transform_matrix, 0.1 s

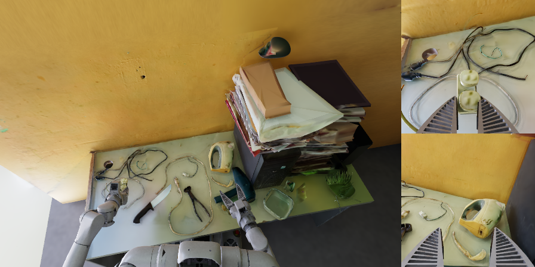R 386 -138 159, 87 34 -35, 42 -89 17, 83. L 393 455 90, 64 13 -76, 8 -99 -11, 33. Camera -102 -7 1374, 57 2 -82, 4 -100 0
right matrix: 0.255 0.415 0.873 0.386 0.298 -0.893 0.338 -0.138 0.920 0.174 -0.352 0.159; gripper: 0.083
left matrix: 0.768 0.079 0.636 0.393 -0.009 -0.991 0.135 0.455 0.641 -0.110 -0.760 0.090; gripper: 0.033

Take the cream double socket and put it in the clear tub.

right matrix: 0.151 0.569 0.809 0.399 0.413 -0.780 0.471 -0.092 0.898 0.262 -0.352 0.165; gripper: 0.074
left matrix: 0.746 -0.148 0.649 0.403 -0.222 -0.974 0.034 0.397 0.628 -0.170 -0.760 0.102; gripper: 0.000
